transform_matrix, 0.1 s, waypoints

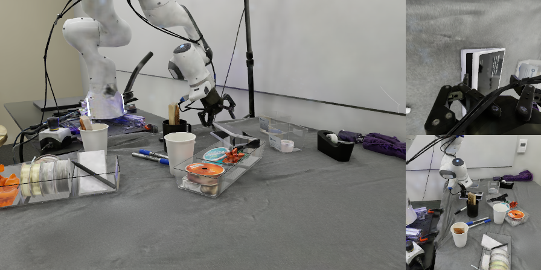R 381 336 47, 13 48 -87, 23 83 50, 84. Camera 1236 -448 353, -75 59 -29, 62 79 0
matrix: -0.963 0.233 0.134 0.381 0.268 0.833 0.483 0.336 0.001 0.502 -0.865 0.047; gripper: 0.084

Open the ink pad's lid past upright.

matrix: -0.963 0.232 0.136 0.388 0.269 0.834 0.481 0.342 -0.002 0.500 -0.866 0.037
